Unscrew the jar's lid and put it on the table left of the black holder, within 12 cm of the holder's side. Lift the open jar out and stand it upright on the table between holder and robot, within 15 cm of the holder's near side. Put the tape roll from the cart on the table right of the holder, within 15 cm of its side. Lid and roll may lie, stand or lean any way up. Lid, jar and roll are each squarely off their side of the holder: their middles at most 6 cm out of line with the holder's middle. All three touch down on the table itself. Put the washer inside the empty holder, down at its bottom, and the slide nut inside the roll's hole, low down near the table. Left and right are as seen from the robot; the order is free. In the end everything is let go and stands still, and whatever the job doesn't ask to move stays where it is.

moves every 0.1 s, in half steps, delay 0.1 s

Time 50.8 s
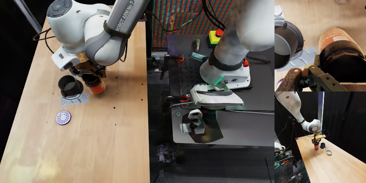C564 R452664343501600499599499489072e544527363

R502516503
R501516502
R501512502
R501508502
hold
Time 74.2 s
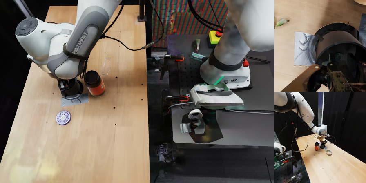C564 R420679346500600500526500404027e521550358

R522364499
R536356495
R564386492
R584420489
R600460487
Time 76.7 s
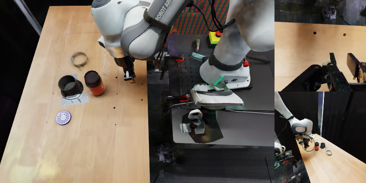C564 R496661342522597488499488401027e569516358

R579512496490530477500
R578512494490528477500
R575512494492528479500
R575512494492528479500
R575512494493530478500
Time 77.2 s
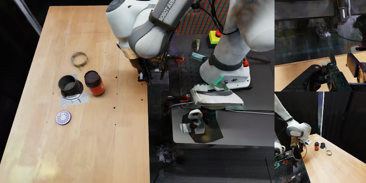C564 R514666342534592480481486403027e570515359

R575512494492530476500
R574512492494530475500
R572514493494528475505
R570516493496528475500
R570520493495528474500
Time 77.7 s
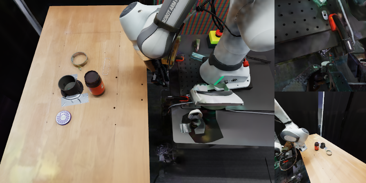C564 R532670342545585472464489407031e570515359

R566522491496526475500
R541516492496522481500
R532516493497520482500
R524512492498518484500
R522512493496516485500
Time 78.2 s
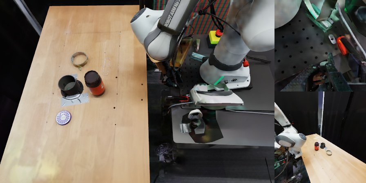C564 R547674341553578467453494412032e568516360

R517512492496516485500
R505508494497514490500
R500508493497512492500
R497506492497512492500
R497506492497512492500
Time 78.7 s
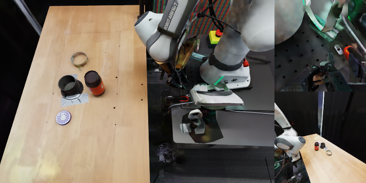C564 R553675341557574464449498414032e565517361

R498506494497512492500
R498506494497512492500
R498506494497512492500
R492506493496510495500
R485504494498508497500
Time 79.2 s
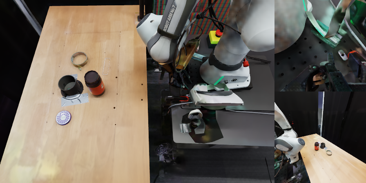C564 R556676341559572463446501416032e563517361

R481502494496508498500
R478502494497508500500
R478502494497508500500
R478502494497508500500
R479502496497506500500
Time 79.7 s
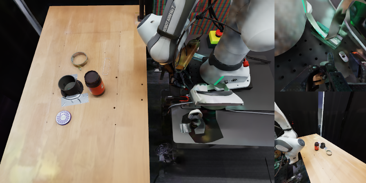C564 R557676341559571462445501416032e562518361

R482502496
R488500497
R494500499
hold
hold
